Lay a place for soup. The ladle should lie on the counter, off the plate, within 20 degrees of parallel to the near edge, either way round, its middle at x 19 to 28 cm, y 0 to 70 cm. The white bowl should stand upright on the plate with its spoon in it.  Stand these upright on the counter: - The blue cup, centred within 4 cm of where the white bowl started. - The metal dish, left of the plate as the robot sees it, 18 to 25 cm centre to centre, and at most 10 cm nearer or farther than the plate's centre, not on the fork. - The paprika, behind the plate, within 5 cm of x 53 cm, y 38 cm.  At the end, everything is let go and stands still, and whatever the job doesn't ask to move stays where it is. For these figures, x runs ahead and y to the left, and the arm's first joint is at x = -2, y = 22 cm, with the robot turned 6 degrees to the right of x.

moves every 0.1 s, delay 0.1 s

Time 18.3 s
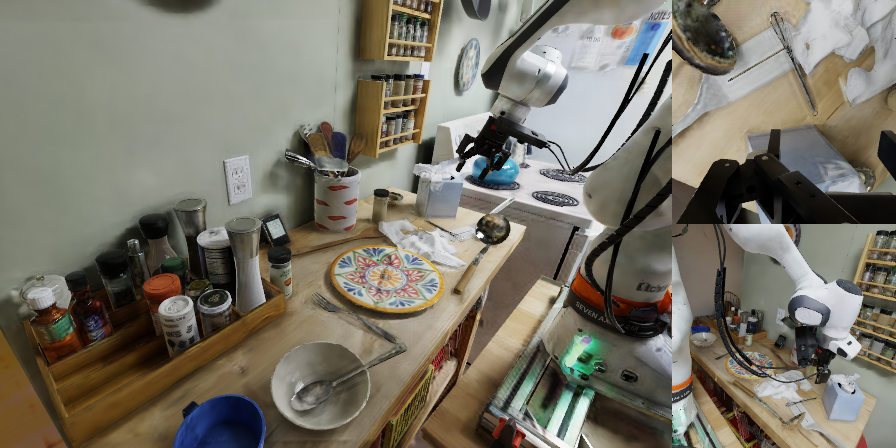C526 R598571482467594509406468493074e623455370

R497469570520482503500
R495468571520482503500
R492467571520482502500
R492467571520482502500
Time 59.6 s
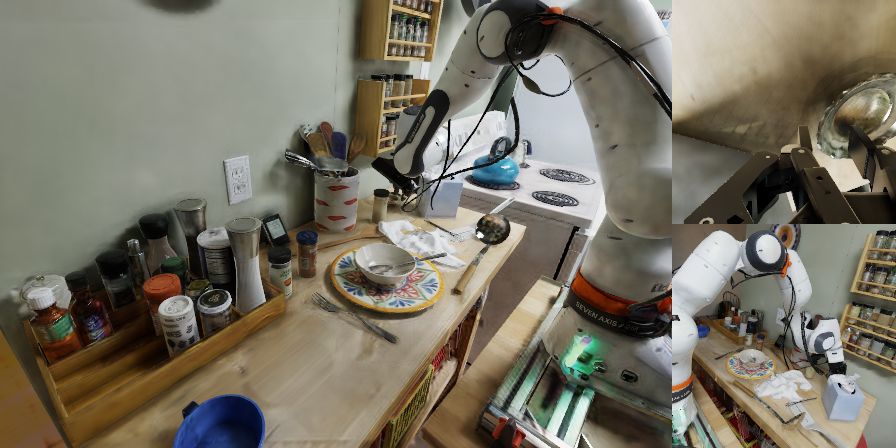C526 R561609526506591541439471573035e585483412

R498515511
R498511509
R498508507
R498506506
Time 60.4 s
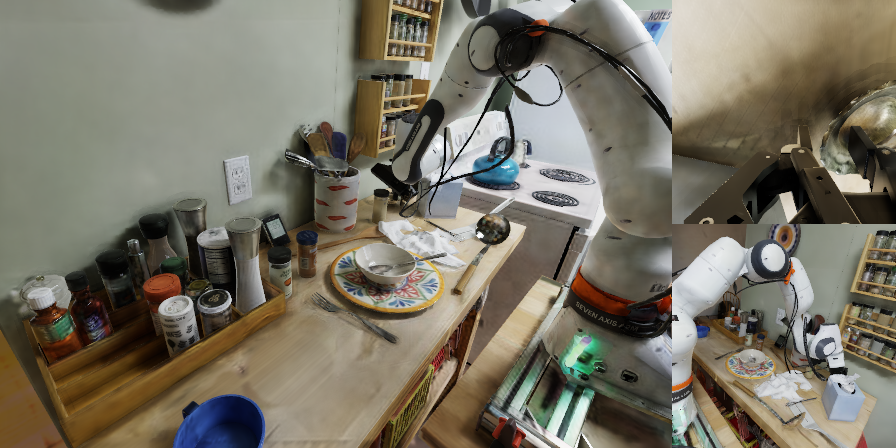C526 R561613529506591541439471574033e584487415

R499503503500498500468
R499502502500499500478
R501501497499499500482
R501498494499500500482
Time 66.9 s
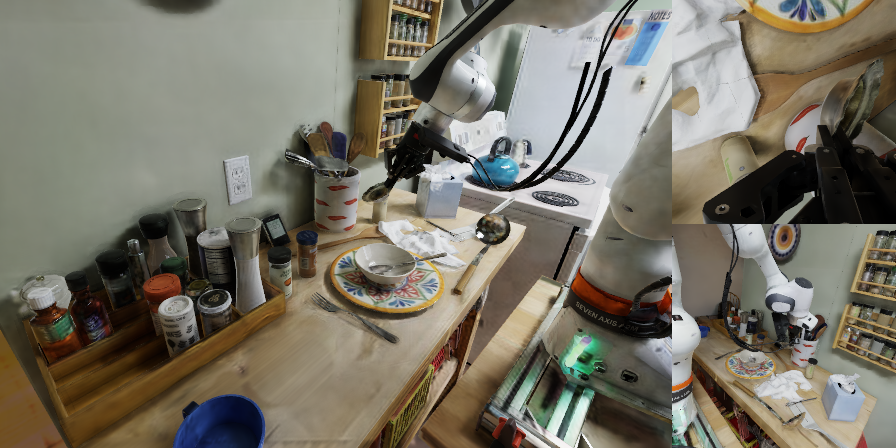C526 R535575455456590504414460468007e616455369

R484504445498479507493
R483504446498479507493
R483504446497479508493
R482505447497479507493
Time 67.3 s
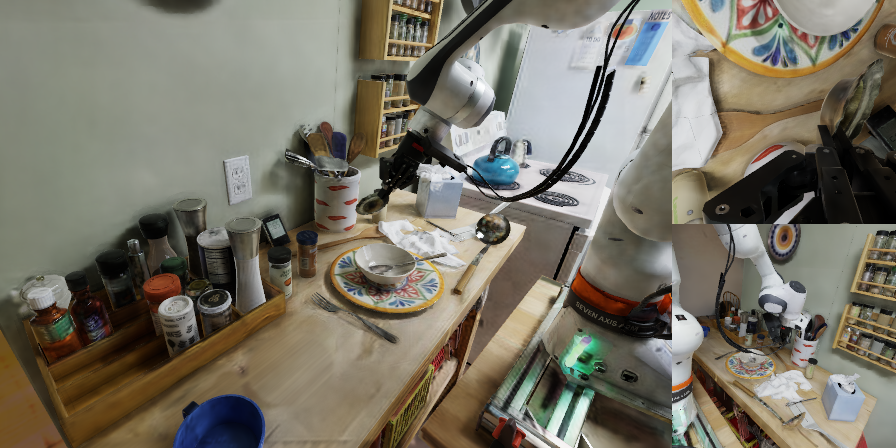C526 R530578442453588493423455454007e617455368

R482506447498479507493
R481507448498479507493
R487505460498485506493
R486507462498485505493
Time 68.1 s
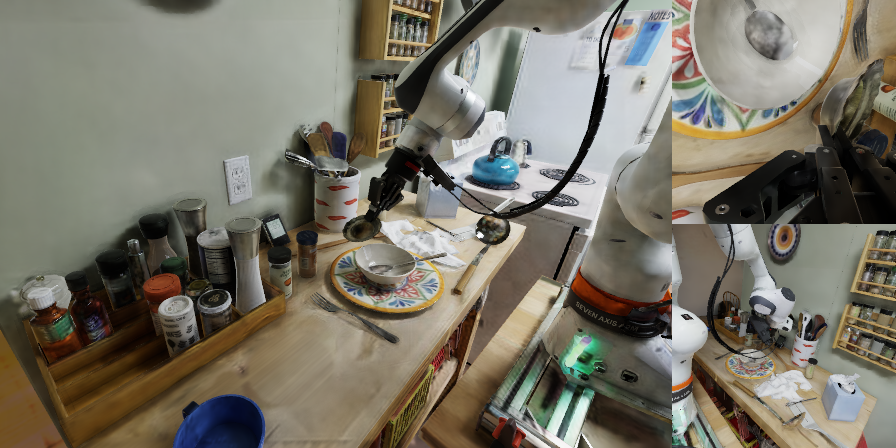C526 R521583420452584475443449436007e614455369

R480511462498484505493
R476512458498482506493
R479509467498485505493
R477511466498485505493
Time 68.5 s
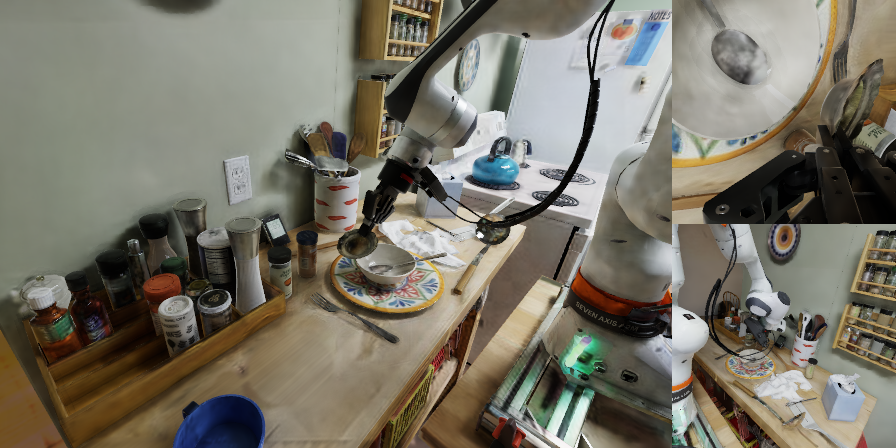C526 R516588408455583467455446429007e609456371

R476512465498484505493
R473513460497482506493
R478510467498485505493
R477511466497485505493
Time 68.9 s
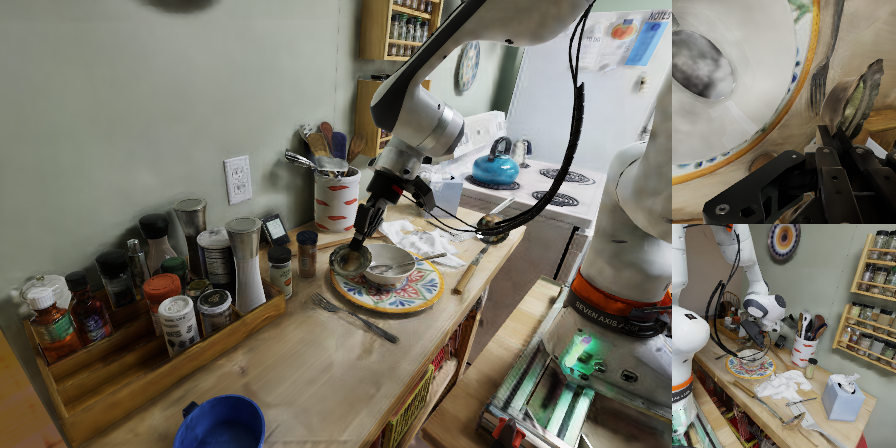C526 R510592398458581459466444424007e603457372

R476512464497484506493
R473513460497482507493
R477510468497486506493
R477511466497483506493
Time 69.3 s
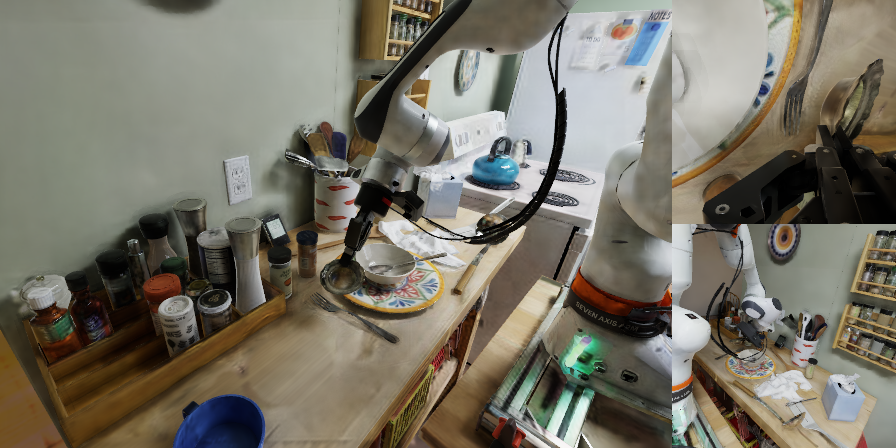C526 R505596389463579452479442421007e596459374

R476511465496480507493
R480508472497483506493
R480510473497486505493
R483510474498489505493
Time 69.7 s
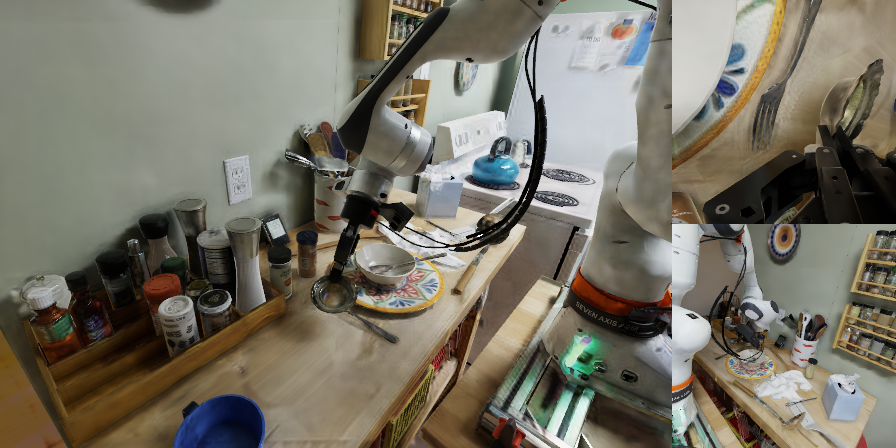C526 R500600381468577445492440420007e590462375

R485508476498490504493
R488510480498493504493
R490510485498496504493
R491511488498497504493
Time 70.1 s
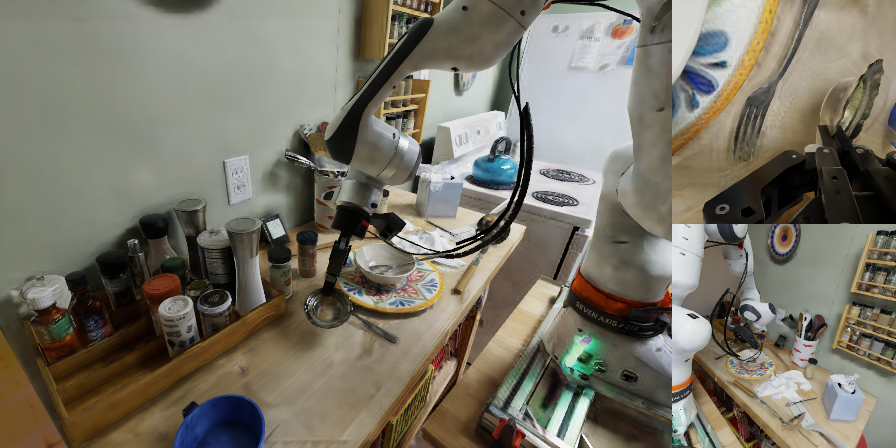C526 R498603376471577443497440420006e585464376

R492510490499498504493
R493507492499498503493
R493506493500499503493
R493506495500499504493
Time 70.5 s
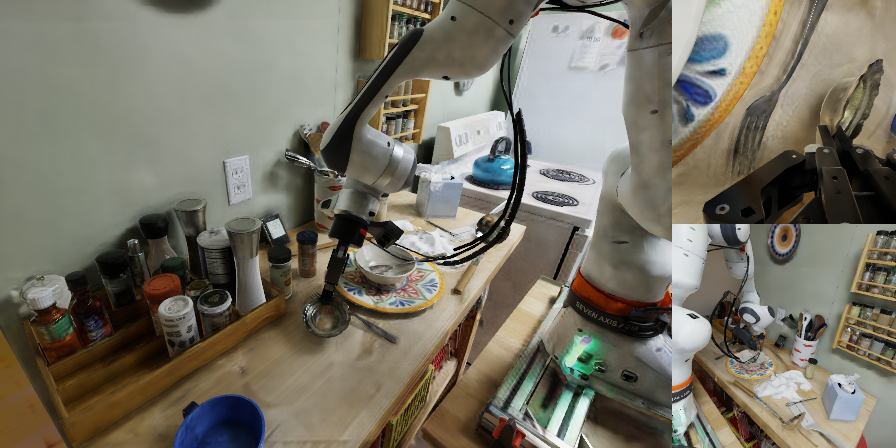C526 R497607375472576441498439421006e582466377

R494507495500499504493
R495508495500499504493
R495505496500499503493
R495502496500499503493
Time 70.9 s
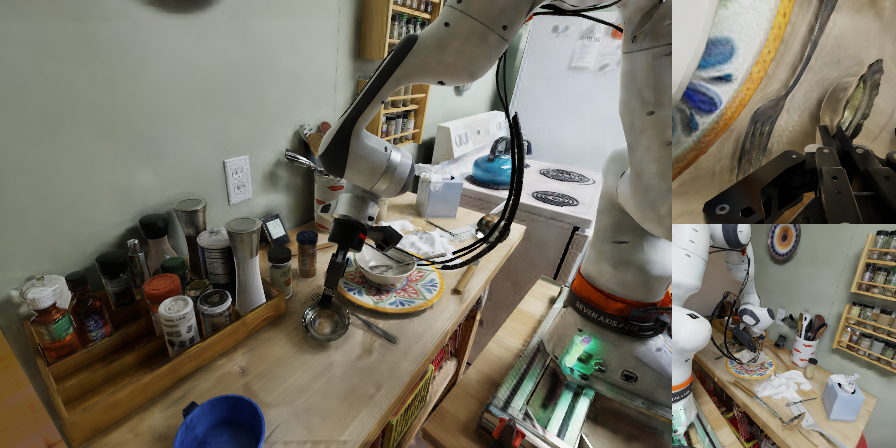C526 R497610375472576441498438421006e580467378

R494499496501499504493
R494498496501499504493
R495498496500499504493
R496498496500499503493
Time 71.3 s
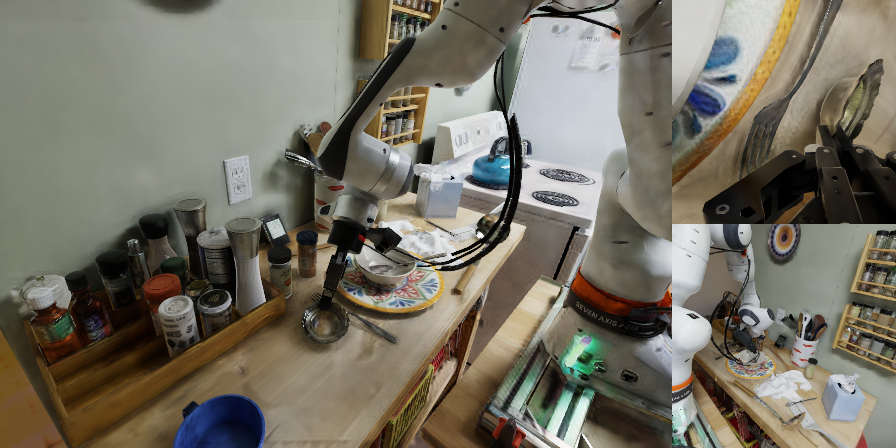C526 R497610374471576441499438421006e579468378

R497499496
R498499498
hold
hold
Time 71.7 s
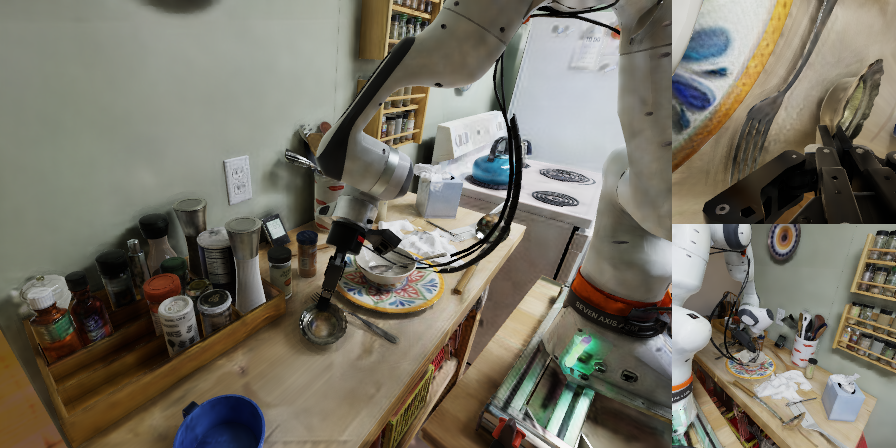C526 R496609373470575441501438421006e579468378

hold
hold
R501499501500500500529
R501499501500500500529
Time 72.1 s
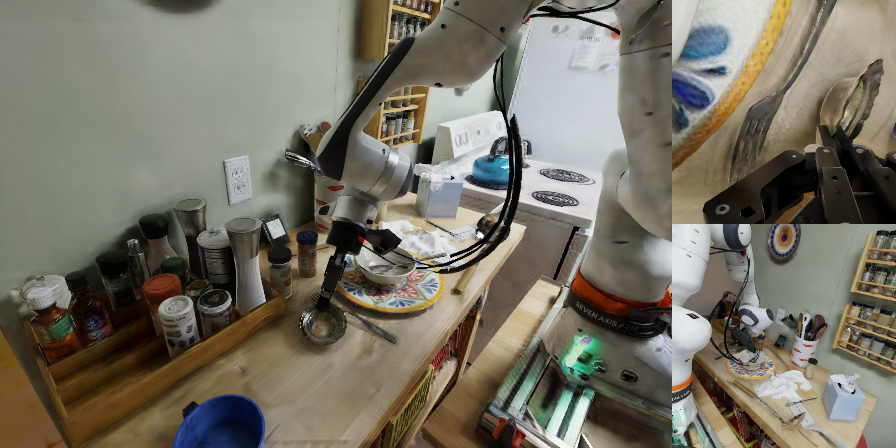C526 R496609373470575441501439421007e579467378

R505488509500500500527
R510477517500500500518
R503473506503498498509
R496472491505495496500
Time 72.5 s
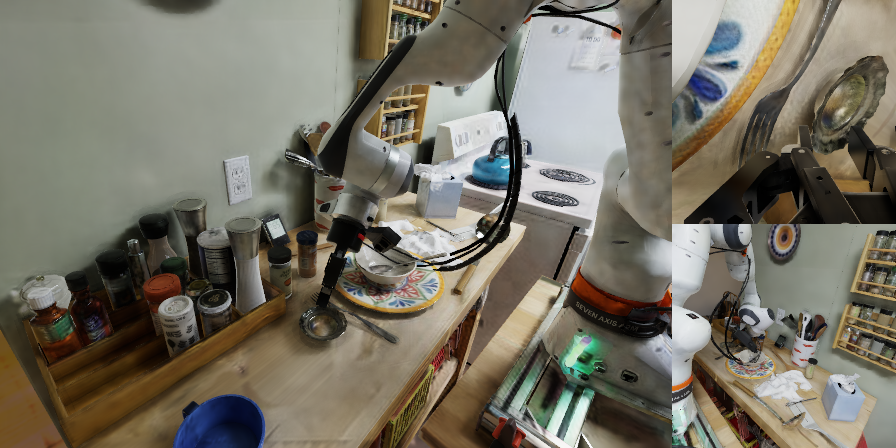C526 R496607377469576442501440420035e581467377

R488477471506494493500
R482483458507494492500
R478490453508495492500
R484495464507497493500
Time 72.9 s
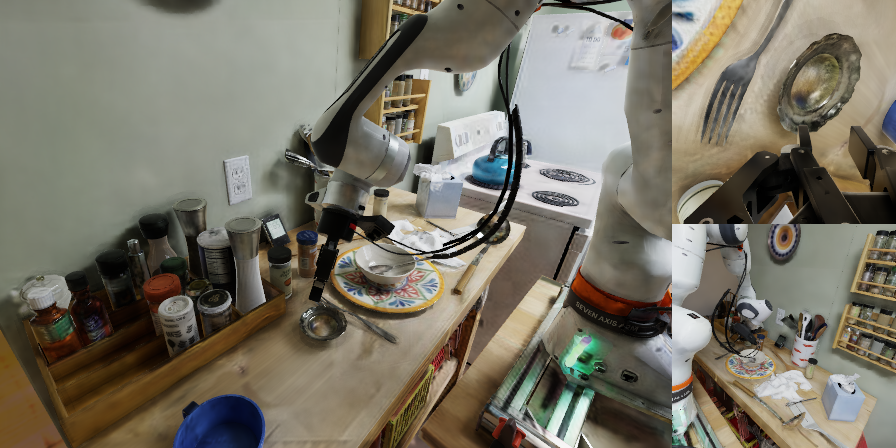C526 R491602370475579444504443418035e583465375

R485495468509497493500
R484494470510497492500
R480492466512497492500
R483493471510498493500
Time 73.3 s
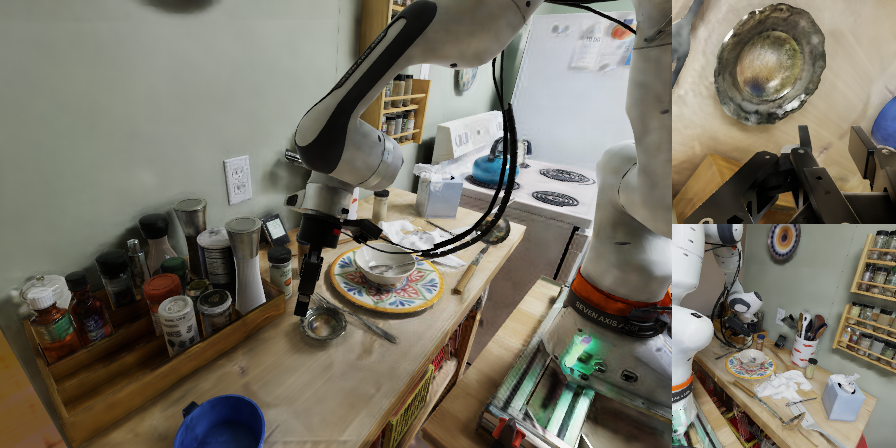C526 R486600359482585450506450413035e582465370

R481494468511497493500
R481495468512497492500
R478495465514497492500
R481497471511498493500
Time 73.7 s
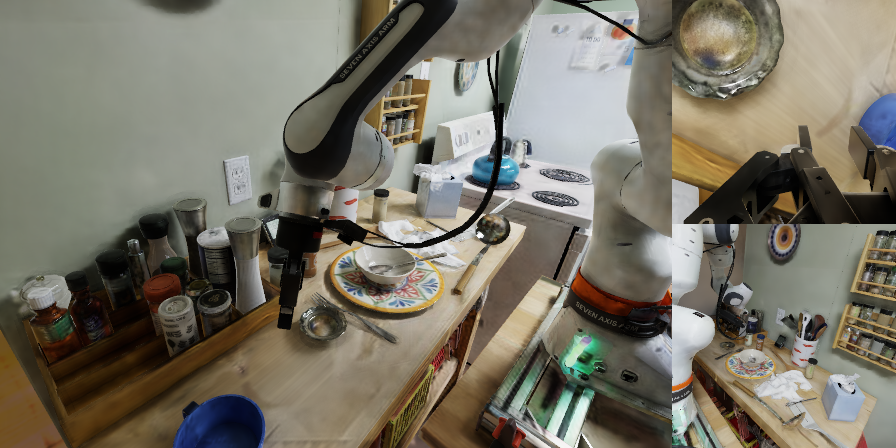C526 R481597349489590459508459409035e580465366

R480497469510499494500
R479497471510499493500
R479497471510499493500
R482497473509499493500
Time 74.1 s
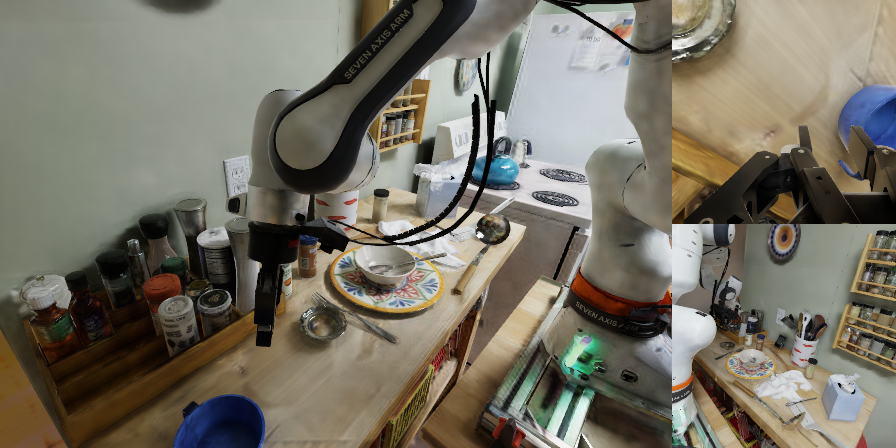C526 R475595338493594467510468406035e578467362

R485502478508499493500
R489507484507500494500
R491509489506500494500
R493510492506500494500
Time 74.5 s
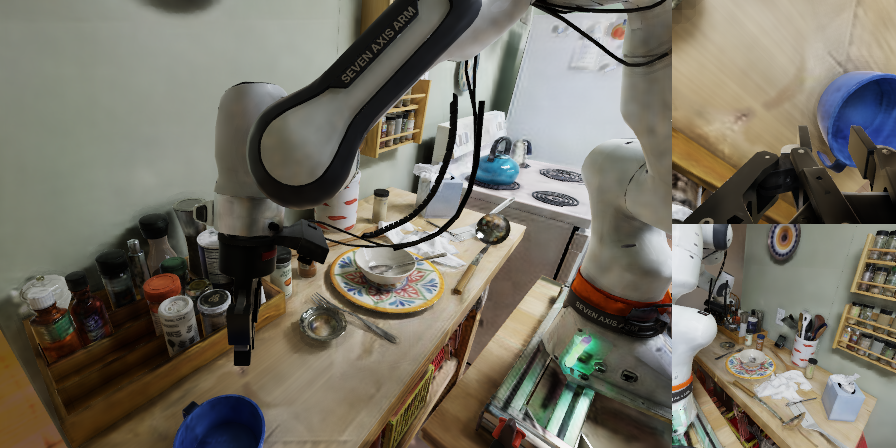C526 R470594329497596473511473404035e573470359

R495509493506501494500
R496507494506501495500
R497506495505501495500
R498505495505501496500
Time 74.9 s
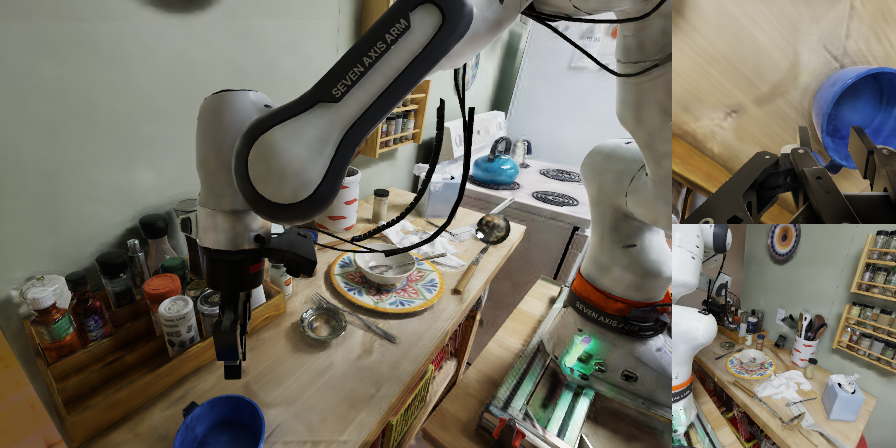C526 R468596326499597475511475404035e570472358

R498505496505501496500
R499505498505501496500
R500504500505501496500
R501503502504501496500
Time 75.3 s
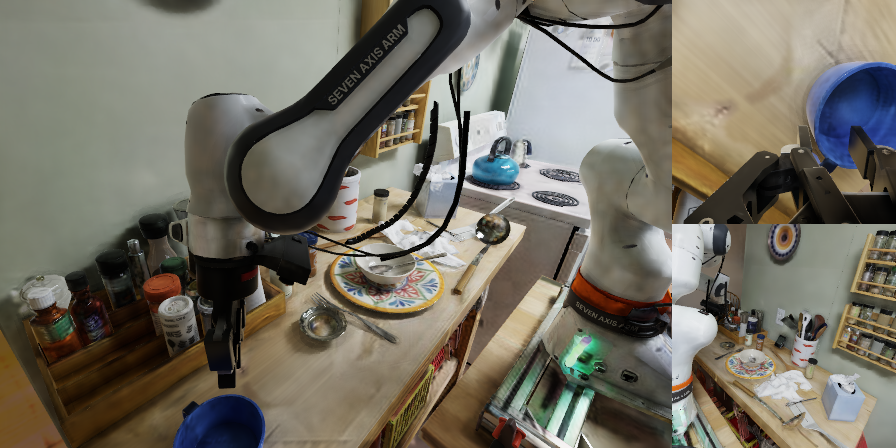C526 R467597324499597476511476404035e569473357

R502502504504501496500
R503502504504501496500
R503501504504501497500
R502501502503501498500
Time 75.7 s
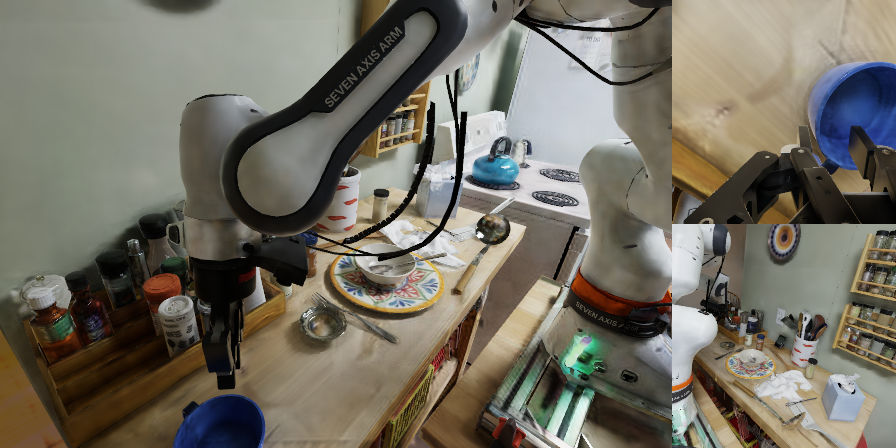C526 R467597325501597478511478403035e568474356

hold
hold
hold
hold
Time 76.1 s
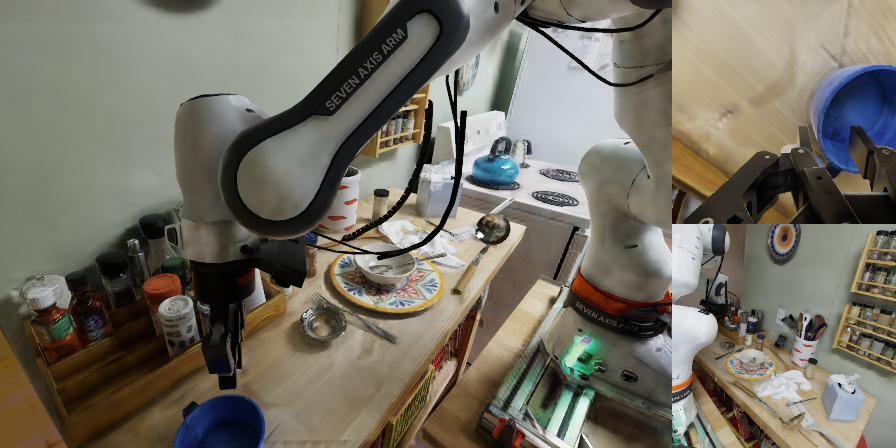C526 R467598325502598479510479403035e568474355

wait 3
R499510496
R498517494
R496523491
R495519492
R494518493
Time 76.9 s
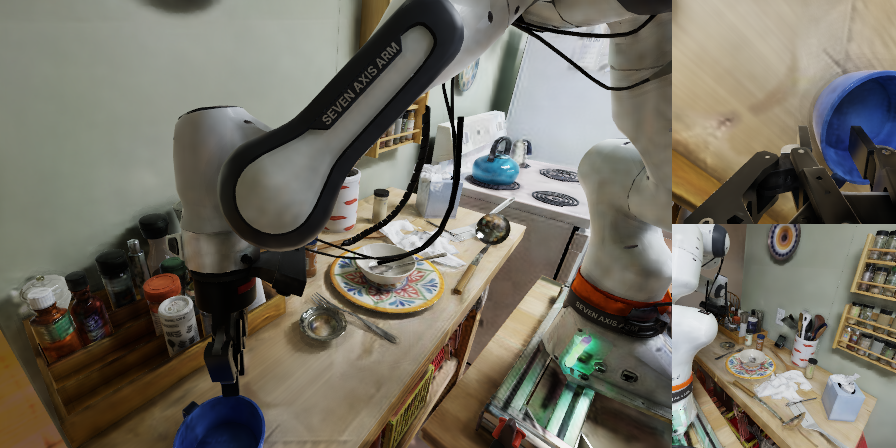C526 R468601324504598480510479403035e566475355

R494515494
R494513494
R495512494
R495509494
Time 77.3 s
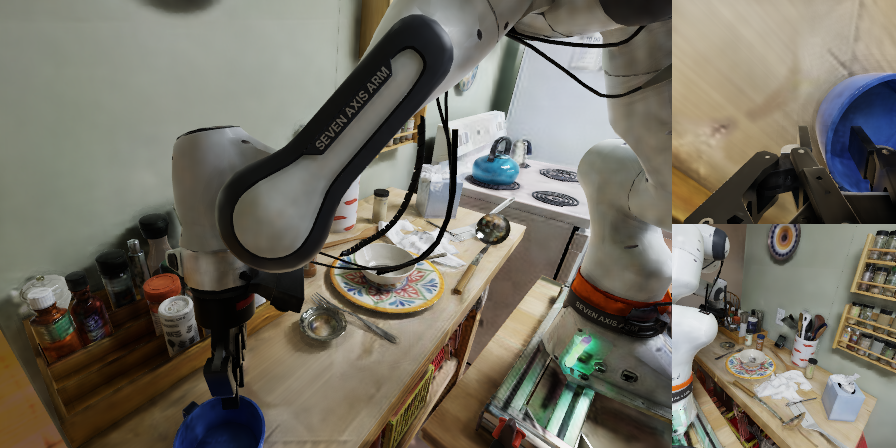C526 R468606323504598480510480403035e564478354

R496508494
R496508494
R496507494
R496506495
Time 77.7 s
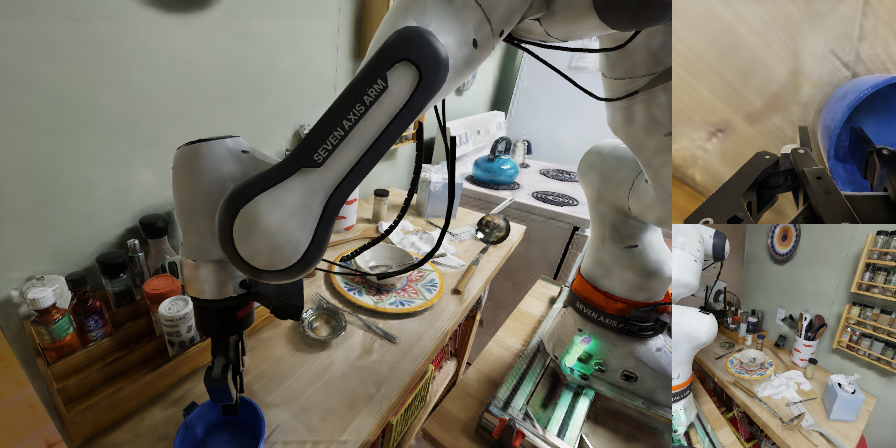C526 R468609323504598480510480403035e563479354

R496503495
R496501496499500502467
R496499496499500502467
R496499496499500502468
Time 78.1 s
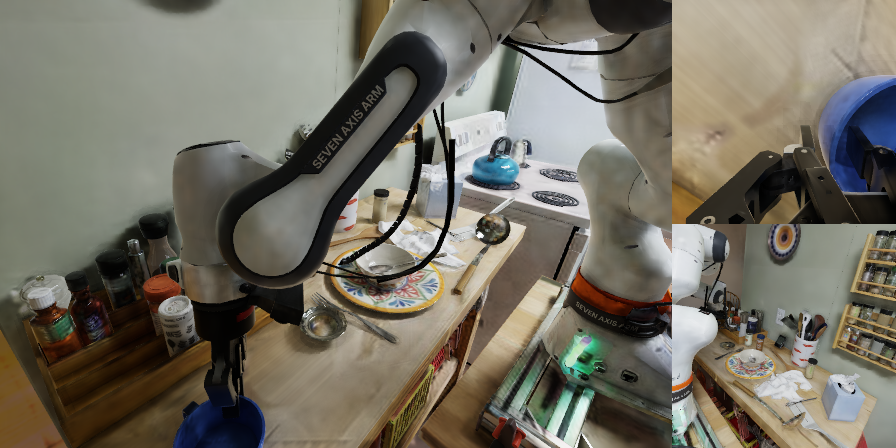C526 R468609323504598480510480403027e562479354

R497499497499500502478
R497500498499501502487
R498500498499501501493
R499500499499501501493
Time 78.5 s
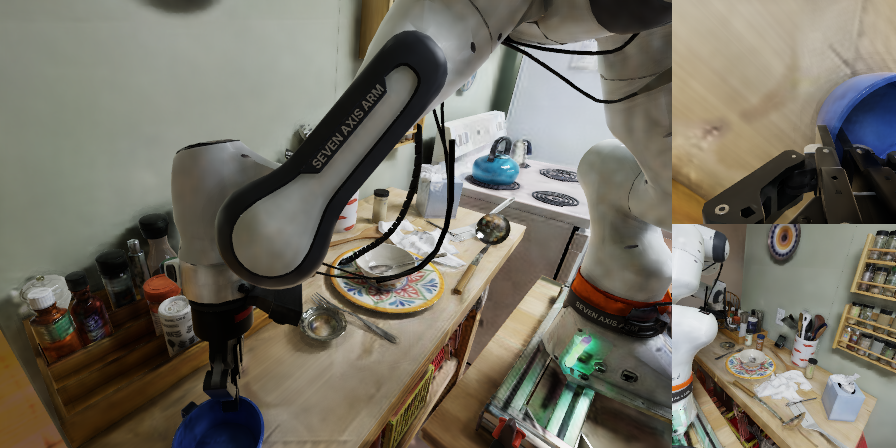C526 R467609322503598480510480403007e562479354

R500500499500501501493
hold
hold
R502501501
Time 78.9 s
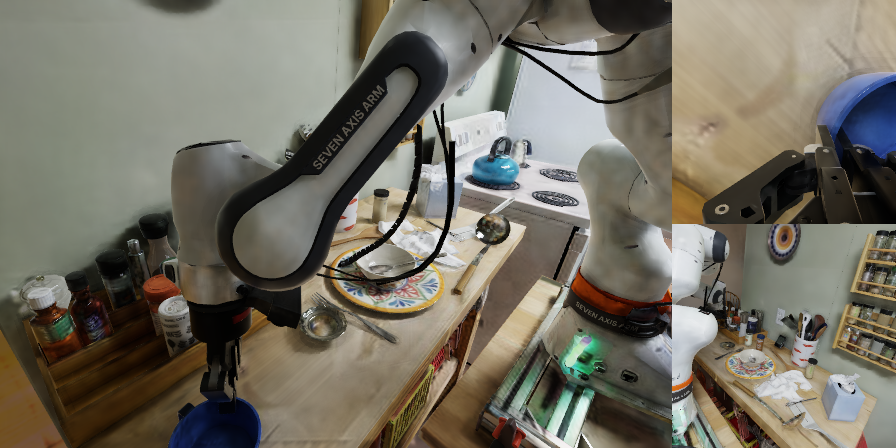C526 R466609321502598480510480403007e562480354

R502501502
R502500502
R502500502
R502500502
R502500502
R502500502
R502500502
R502500502
R502500502
R502500501
R502500501
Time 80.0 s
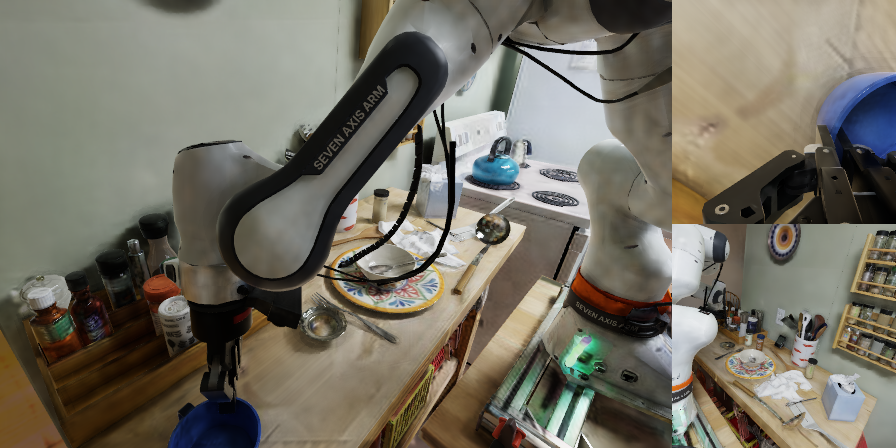C526 R466609322502598480509480403007e562479354

R502500501
R502500501
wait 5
R502489500
R503478501
R516478509499495499493
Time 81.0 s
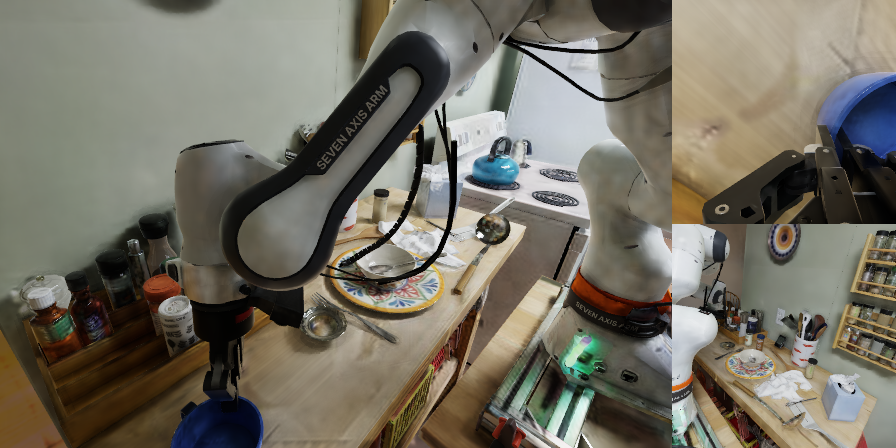C526 R467609322502598480510480402007e564478354

R527479517499491499493
R528483518499489499493
R533487520499487500493
R536489520498485500493
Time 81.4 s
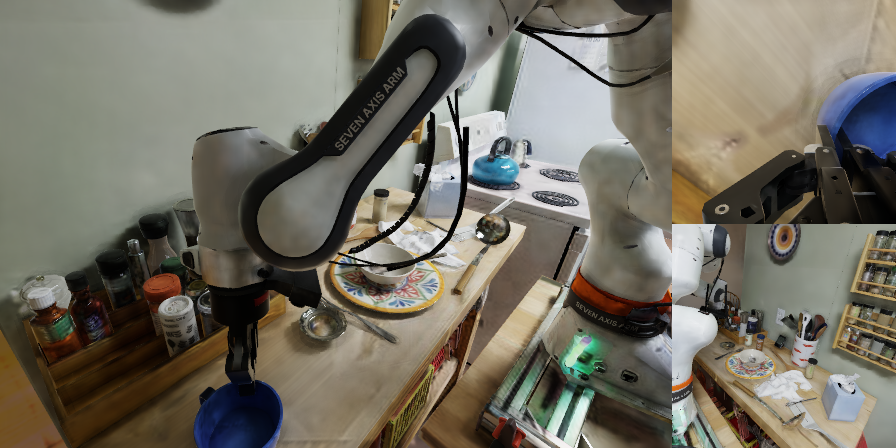C526 R474606328504598481516481403007e568474356

R540490521498484501493
R529489515498488501493
R528488515498488502493
R524487514498487502493
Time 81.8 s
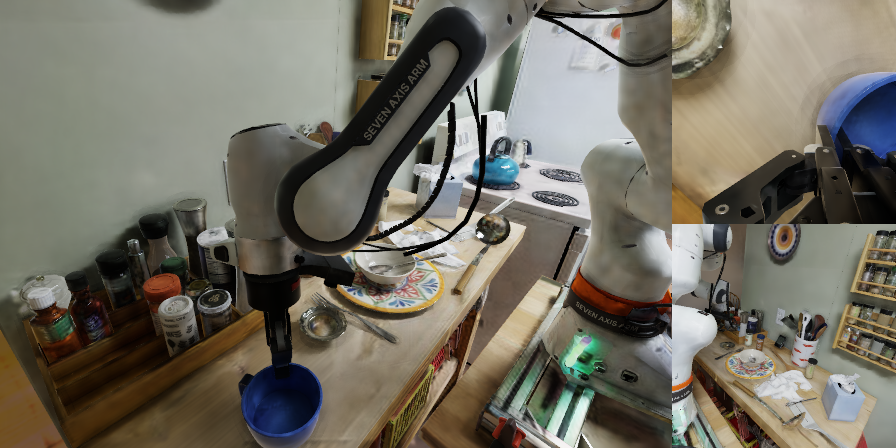C526 R484606334508598482526480406007e573470359

R523487513498487502493
R520488513498488502493
R512488507498491502493
R507493504498493502493
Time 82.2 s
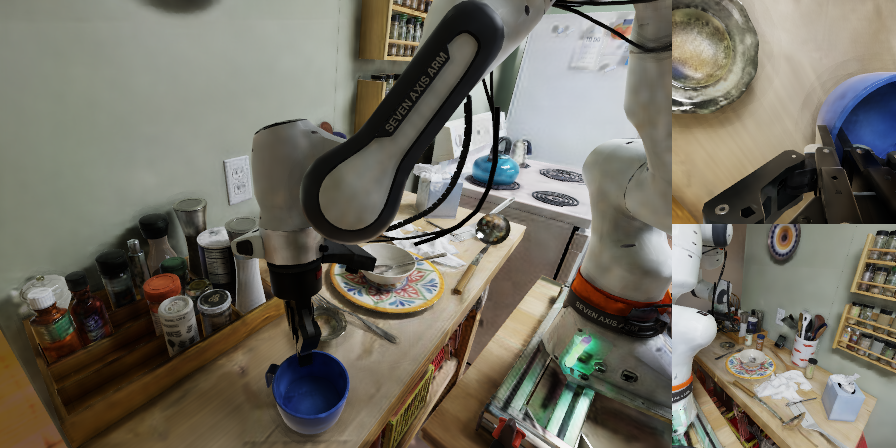C526 R493605340510598483537480409007e577467360

R503497502498494503493
R501500501498495503493
R499501501498495503493
R496501499498496503493
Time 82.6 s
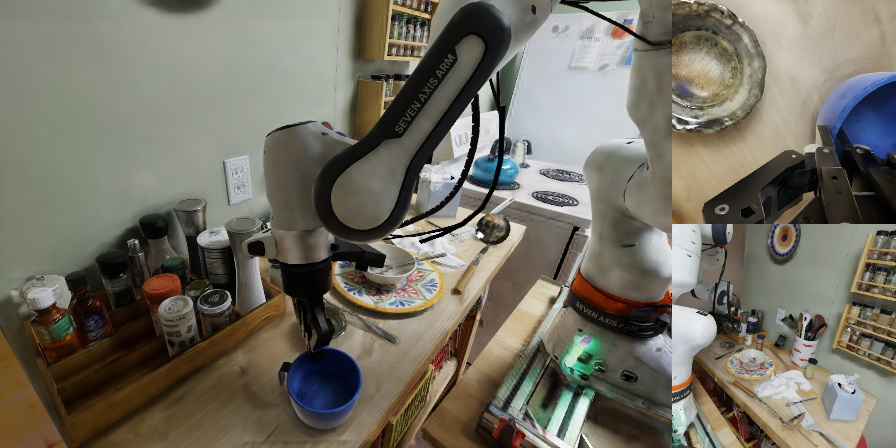C526 R496607341511598483540480410007e579466361

R493501498498497503493
R491502497498498503493
R489503496498498503493
R488502496498498503493
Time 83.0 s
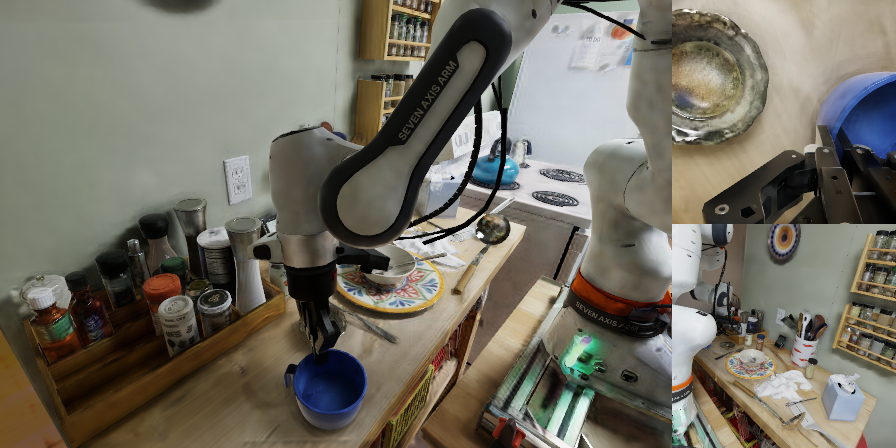C526 R497608342511598483541480411007e579466361

R488501496498498503493
R488500496498498502493
R488499496498498502493
R488499496498498502493
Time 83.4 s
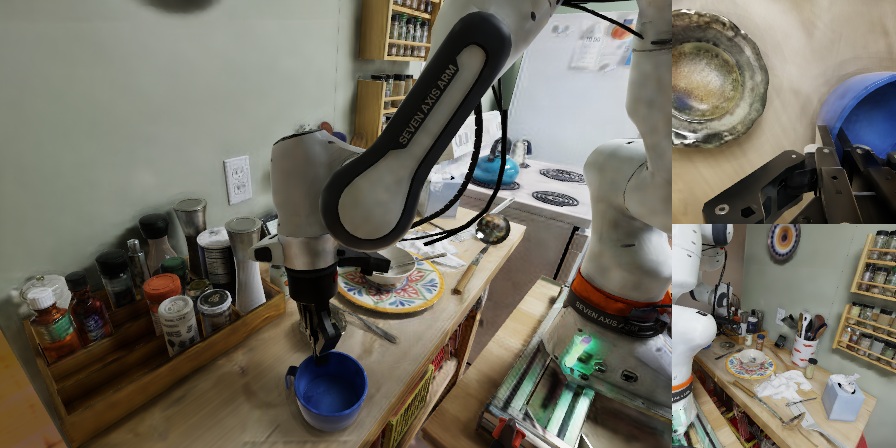C526 R497609342511598483541480411007e578466361

R488499496498498502493
R488499497498499502493
R489499497
R492499498
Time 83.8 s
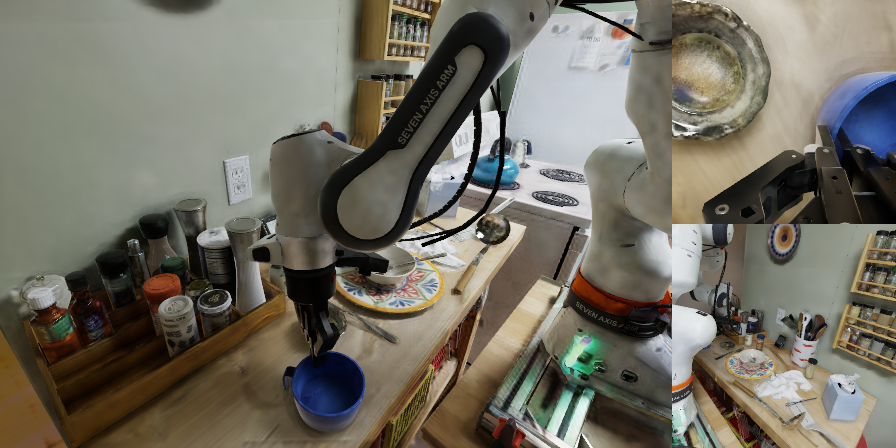C526 R495609341510598483543481412007e578467361

R495499497
R498499498
hold
hold
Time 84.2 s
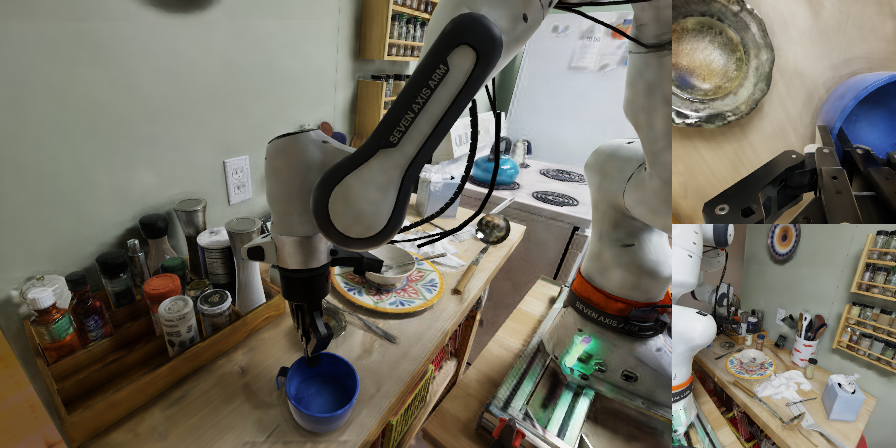C526 R494609341509598482543480412007e577467361

hold
hold
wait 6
R502499500500500500522
R502498500500500500522
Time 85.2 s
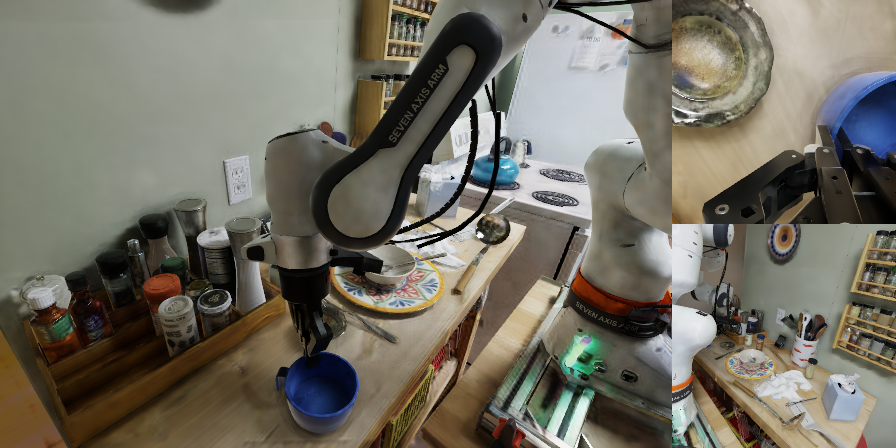C526 R494609341509598482542480412007e577467361

R501487502500500500521
R500475505500500500512
R499464506
R497456508
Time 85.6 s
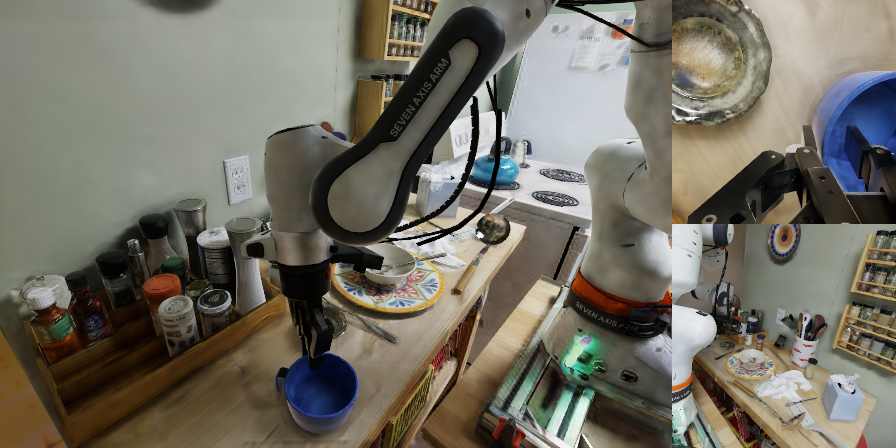C526 R494605341509598481543479412029e580466362

R498448507500500500540
R499444506501500500540
R500458505501500500540
R501475504502501500540
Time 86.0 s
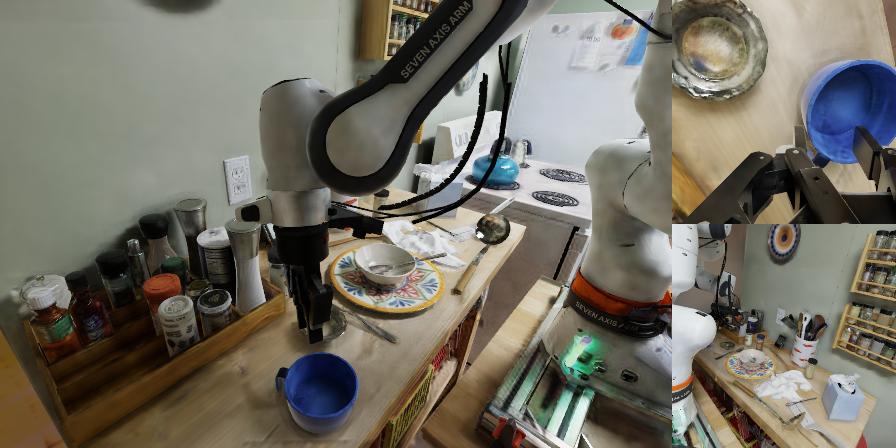C526 R493592342509598480543478412045e586462362

R502491504502501500538
R502500504502501499529
R502503504502501499520
R501503504502501499512
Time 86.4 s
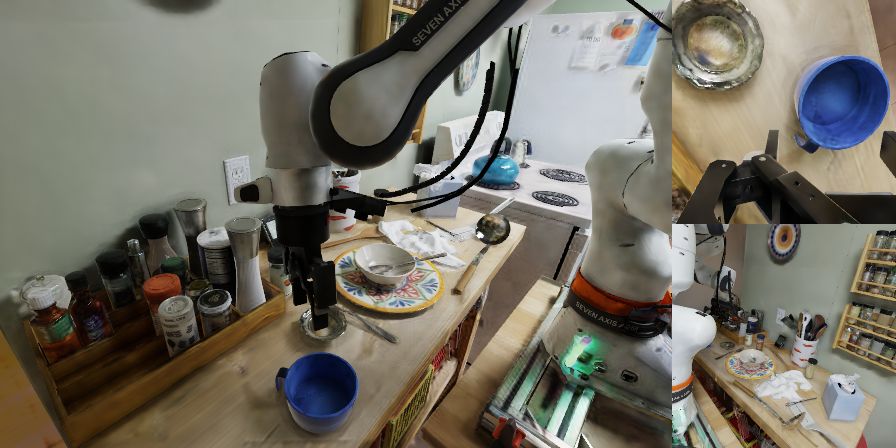C526 R493587342509598480544478413081e589461362

R501503505
R500503504
R500502503
R499501501
